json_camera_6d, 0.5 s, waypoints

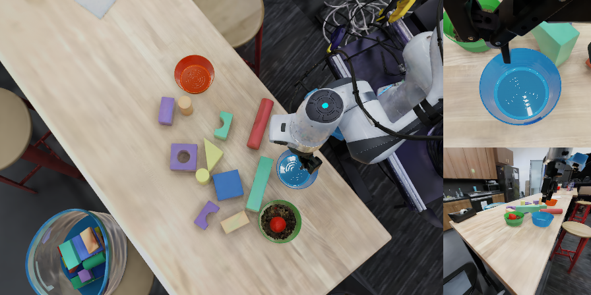R 192 19 1140, -1 29 96, -60 -77 22, 83. Camera 1243, 0 -19 -98
{"arm": {"position": [0.192, 0.019, 1.140], "rotation": [-0.800, 0.571, -0.184, -0.600, -0.769, 0.222], "gripper": 0.083}}

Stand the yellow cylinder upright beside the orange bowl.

{"arm": {"position": [0.102, 0.038, 1.136], "rotation": [-0.857, 0.497, -0.137, -0.515, -0.830, 0.213], "gripper": 0.083}}
